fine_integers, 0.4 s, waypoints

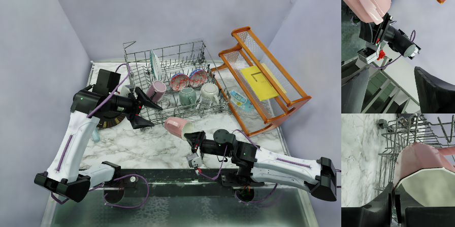R 143 -31 189, 29 89 -36, 41 23 88, 6. L 157 95 362, 14 -81 -57, 54 -42 73, 66. Camera -166 47 948, 49 -1 -87, -1 -100 1
14325,-3112,18885,-8194,-24553,-17654,639,15697,9502,36151,20635,6924,-1739,6553

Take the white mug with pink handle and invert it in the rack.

15978,-1821,24199,-2018,-24630,-21824,0,14207,9145,36754,19692,7528,-3402,6620
